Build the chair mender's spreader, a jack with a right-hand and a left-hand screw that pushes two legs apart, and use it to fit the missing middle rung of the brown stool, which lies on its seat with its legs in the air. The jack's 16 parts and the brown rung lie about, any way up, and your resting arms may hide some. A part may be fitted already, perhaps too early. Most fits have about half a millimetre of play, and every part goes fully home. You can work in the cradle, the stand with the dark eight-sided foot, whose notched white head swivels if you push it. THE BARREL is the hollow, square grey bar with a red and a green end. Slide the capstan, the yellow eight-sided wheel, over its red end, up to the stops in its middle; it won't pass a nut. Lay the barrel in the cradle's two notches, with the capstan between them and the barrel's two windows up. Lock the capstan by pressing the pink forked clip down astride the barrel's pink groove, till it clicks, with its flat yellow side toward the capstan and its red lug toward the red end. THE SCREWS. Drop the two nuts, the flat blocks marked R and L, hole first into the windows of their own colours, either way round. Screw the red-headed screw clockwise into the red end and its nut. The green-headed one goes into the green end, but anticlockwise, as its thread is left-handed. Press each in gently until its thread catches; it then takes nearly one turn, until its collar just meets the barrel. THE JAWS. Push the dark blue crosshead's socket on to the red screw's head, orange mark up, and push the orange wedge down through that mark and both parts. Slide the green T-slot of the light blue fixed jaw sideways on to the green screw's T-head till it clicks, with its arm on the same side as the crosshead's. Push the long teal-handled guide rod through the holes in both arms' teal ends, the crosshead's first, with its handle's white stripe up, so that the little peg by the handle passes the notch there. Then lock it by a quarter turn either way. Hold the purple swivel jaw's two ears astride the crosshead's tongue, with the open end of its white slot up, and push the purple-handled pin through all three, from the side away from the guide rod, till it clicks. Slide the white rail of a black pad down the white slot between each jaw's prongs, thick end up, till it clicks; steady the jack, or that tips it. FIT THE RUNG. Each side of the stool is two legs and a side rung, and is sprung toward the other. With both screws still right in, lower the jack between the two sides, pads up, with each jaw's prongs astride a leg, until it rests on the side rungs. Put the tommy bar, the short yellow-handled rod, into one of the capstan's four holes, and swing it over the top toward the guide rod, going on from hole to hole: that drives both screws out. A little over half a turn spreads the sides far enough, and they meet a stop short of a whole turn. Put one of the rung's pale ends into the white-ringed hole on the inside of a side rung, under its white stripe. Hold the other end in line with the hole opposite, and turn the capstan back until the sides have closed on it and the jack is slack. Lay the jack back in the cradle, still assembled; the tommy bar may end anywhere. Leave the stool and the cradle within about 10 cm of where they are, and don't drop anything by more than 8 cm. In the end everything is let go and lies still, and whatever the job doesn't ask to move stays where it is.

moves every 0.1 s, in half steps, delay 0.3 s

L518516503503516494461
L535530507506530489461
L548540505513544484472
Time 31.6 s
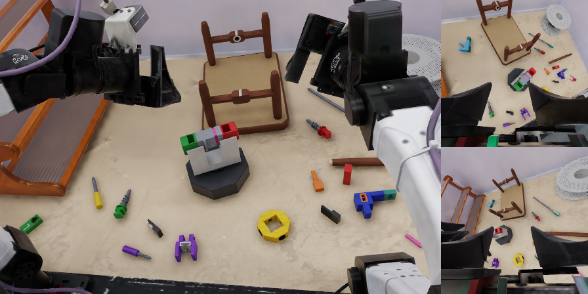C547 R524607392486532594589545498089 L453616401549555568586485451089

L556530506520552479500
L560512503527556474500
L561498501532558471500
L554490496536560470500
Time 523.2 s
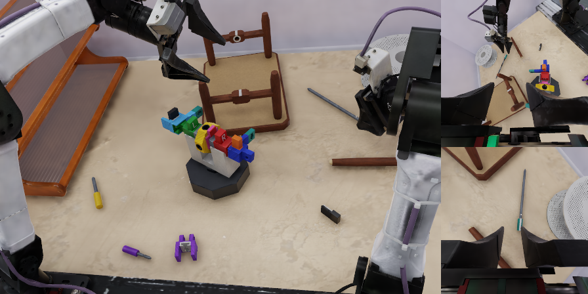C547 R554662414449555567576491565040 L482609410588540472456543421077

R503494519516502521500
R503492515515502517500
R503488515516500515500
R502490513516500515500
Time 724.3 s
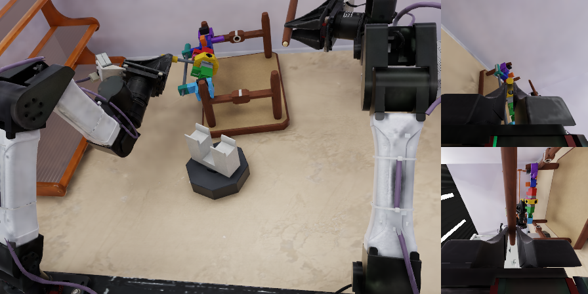C547 R518623451411500546499600498018 L446636459520482596537410476014

L508486499500502512490
L508488499500502510490
L506490499
L506492499
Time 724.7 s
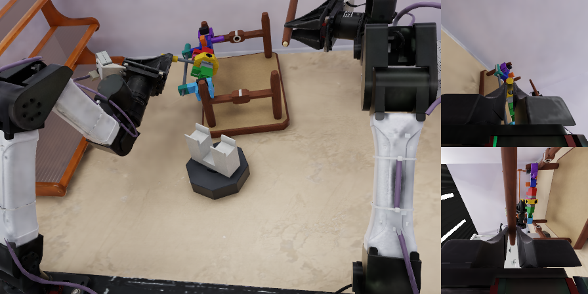C547 R518623451411500546499600498018 L446635459521483596539411476014

L504494499
L504494499
L504494499
L504494499
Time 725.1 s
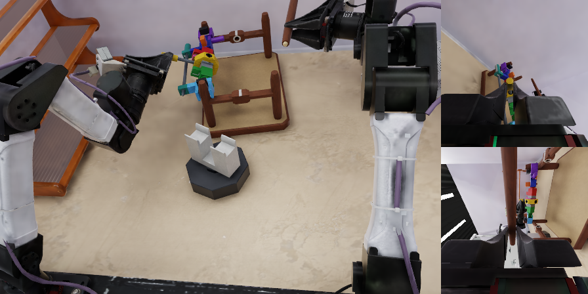C547 R518623451411500546499600497018 L446634459521484596543413476014

L504494499
L504494499
L504494499
L502494500
L502494500
L500494502
L500494502
L500494502
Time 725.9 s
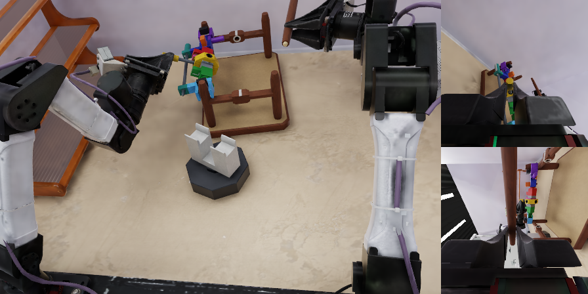C547 R518623451411500546499600497018 L447634458522484596543413476014

L500494502
L500494502
L500494502
L500494502
L500496502
L500496500
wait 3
L484492501
L469488502
L459482501
L456478496
L459482492
L465494492
L489498492492498519490
L508494491489498537490
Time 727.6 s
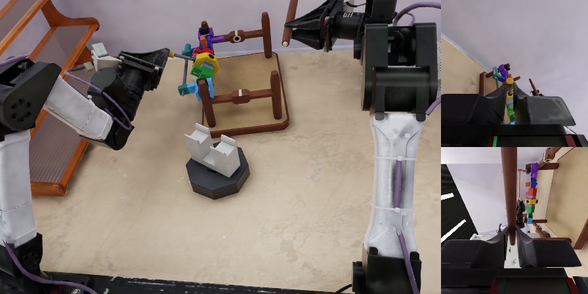C547 R518623451411500546499600497018 L444630459523482596542413473014

L520484493489498551490
L523476496493496560490
L535482498492498564490
L536498501490496567490
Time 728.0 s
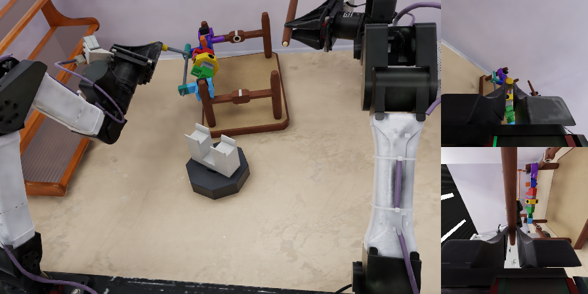C547 R518623451411500546499600497018 L442626459523483596546415474014

L534510502487494571490
L532512504489492571490
L530510503489490571490
L530510503491490570490
